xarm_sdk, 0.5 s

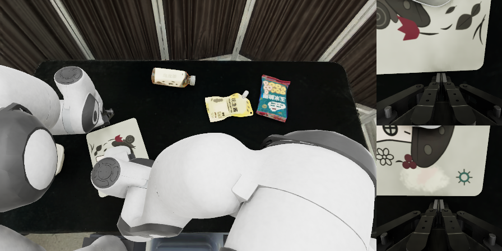R 228 177 20, 1 0 -100, 41 -91 0, 2. L 467 351 21, -2 9 -100, -40 91 9, 2. Camera 148 -11 845, 37 2 -93, 5 -100 0
right.set_servo_cartesian([227.6, 176.8, 19.7, 180.0, -0.3, 24.5])
right.set_gripper_position(23)
left.set_servo_cartesian([467.0, 351.5, 20.6, 174.6, 1.0, -156.1])
left.set_gripper_position(15)

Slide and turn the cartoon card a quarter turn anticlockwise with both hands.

right.set_servo_cartesian([231.4, 181.8, 15.7, 180.1, 0.0, 24.3])
right.set_gripper_position(22)
left.set_servo_cartesian([438.4, 337.9, 16.2, 174.3, -0.1, -155.9])
left.set_gripper_position(0)
